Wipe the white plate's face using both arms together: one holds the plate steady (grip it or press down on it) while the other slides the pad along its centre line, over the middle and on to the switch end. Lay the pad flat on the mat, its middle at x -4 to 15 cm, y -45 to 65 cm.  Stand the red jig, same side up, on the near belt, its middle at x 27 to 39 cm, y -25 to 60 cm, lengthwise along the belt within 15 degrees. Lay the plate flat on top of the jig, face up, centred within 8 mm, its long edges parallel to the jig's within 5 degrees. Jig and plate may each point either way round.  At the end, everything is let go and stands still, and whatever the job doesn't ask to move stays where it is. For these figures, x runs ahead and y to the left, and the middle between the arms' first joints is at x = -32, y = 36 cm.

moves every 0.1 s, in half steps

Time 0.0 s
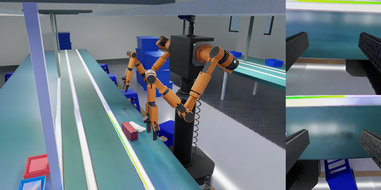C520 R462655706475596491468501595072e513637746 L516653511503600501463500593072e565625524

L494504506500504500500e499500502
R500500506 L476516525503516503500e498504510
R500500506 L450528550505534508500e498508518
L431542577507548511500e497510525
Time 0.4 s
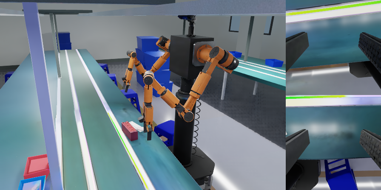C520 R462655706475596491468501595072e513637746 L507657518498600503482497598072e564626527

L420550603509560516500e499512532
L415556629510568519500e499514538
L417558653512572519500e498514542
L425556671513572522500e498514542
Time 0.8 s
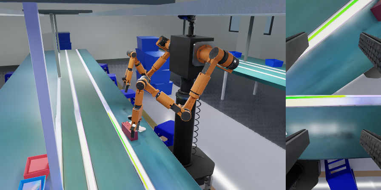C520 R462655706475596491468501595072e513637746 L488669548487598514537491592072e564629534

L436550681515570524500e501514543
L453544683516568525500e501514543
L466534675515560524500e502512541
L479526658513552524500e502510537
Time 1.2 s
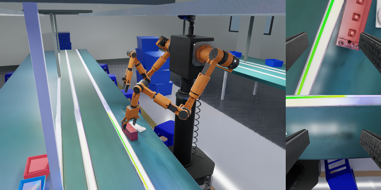C520 R462655706475596491468501595072e513637746 L478678587480592533579495561072e564631543

L490518633511542521500e504508531
L496512599510528514500e502506524
L498506557505516508500e499502515
L499502519e498500506
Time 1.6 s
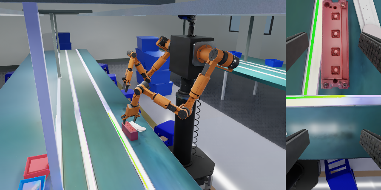C520 R462655706475596491468501595072e513637746 L477680605478588542590501544072e564633547

hold
hold
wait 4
L503510499
L503518497
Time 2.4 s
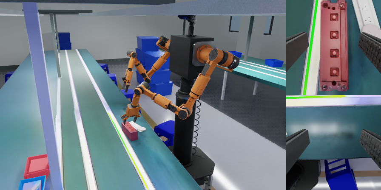C520 R462655706475596491468501595072e513637746 L477681606478588543590501544072e565633547

L503524497
L503526497e504500478
L503526497e503498474
L503526497
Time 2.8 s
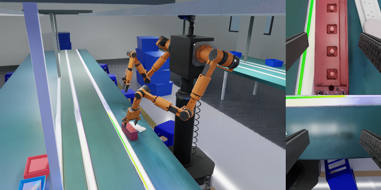C520 R462655706475596491468501595072e513637746 L478687606479588543590500544072e566634544

L501526498
L500526500
L500514500
L500512500e497496486
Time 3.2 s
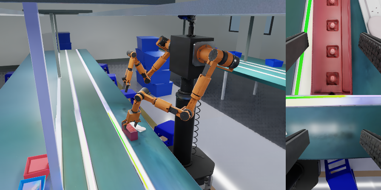C520 R462655706475596491468501595072e513637746 L478691606479588543590500544072e567634544

L500518500e497496484
L501514498
L500504500500498500470
L500500500500498500470
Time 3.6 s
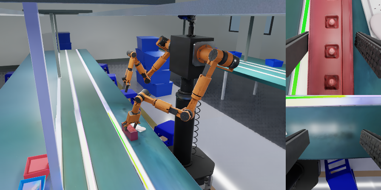C520 R462655706475596491468501595072e513637746 L478693605478588542589501545058e567634542

L500500500501500498479
L500500500501500498489
L500500500500500500489
L500500500500500500489
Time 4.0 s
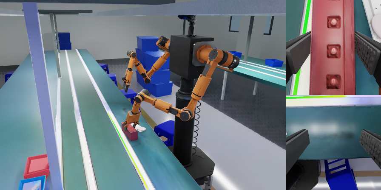C520 R462655706475596491468501595072e513637746 L478693605478588543589500545054e567634542

L500492500
L500484500
L497480497
L491478495
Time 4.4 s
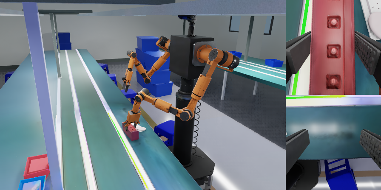C520 R462655706475596491468501595072e513637746 L479692604480588542590499545054e566633541

L486478493e482484481
L484480490e480482480
L483480488
L483482489
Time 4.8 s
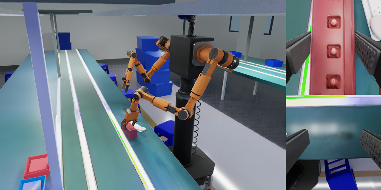C520 R462655706475596491468501595072e513637746 L476688602480588542589499545054e563630539

L489490494
L496496499
hold
hold
L492500497e496496501
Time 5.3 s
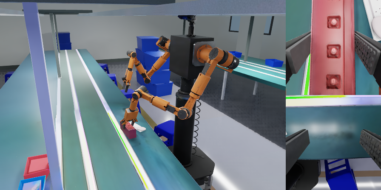C520 R462655706475596491468501595072e513637746 L475687602480589542589499545054e562629538

L479504488498502499490e483488500
L461510477e468474499
L444510467498502499490e458464498
L436508460498504499490e449454499
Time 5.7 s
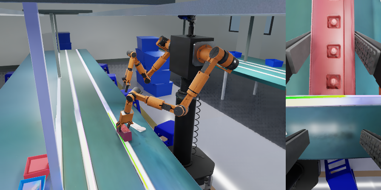C520 R462655706475596491468501595072e513637746 L466690596482589541591499542054e555623538

L431502456e447448500
L433500456500502500490e449444500
L439496458e451442501
L444490460503500503490e457446501
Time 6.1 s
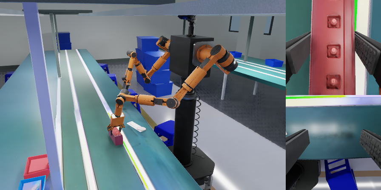C520 R462655706475596491468501595072e513637746 L453691586482589541591500541054e544612539

L454488468e468454501
L468490478e473462503
L481492489e484476503
L493496495e496492501
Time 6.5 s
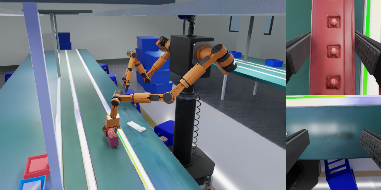C520 R462655706475596491468501595072e513637746 L447689581481589542591500541054e539605539

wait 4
R501502496500498500500e501500498
R501506485501490498500e499500496
R502510471499480496500e495500492
R505514457499472496500e494500487
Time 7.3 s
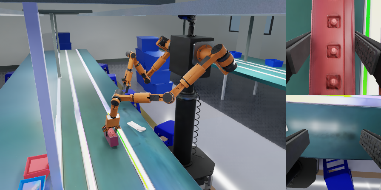C520 R462657702479597489459501591072e512637744 L447689581481589542591500541054e539605539

R507518445500464494500e492500482
R509522433498456493500e489498477
R514526422498450493500e488498474
R520528416497444490500e485498471
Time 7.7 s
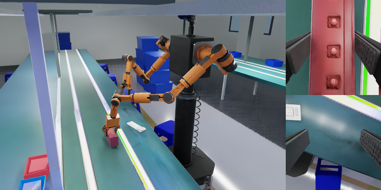C520 R465662687490598482429505570072e510637740 L447689581481589542591500541054e539605539

R527530410495438490500e484496469
R532530405495436492500e484496467
R537530405493434491500e483494464
R541532404490432492500e483494464
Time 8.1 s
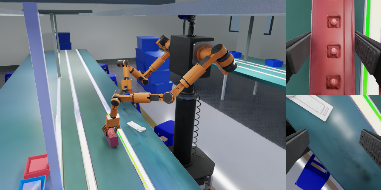C520 R473669666507597476404514526072e507636732 L447689581481589542591500541054e539605539

R547532406488432491500e483492464
R552532410488434491500e482490462
R552530415486436493500e482490462
R553532424484438492500e484488462
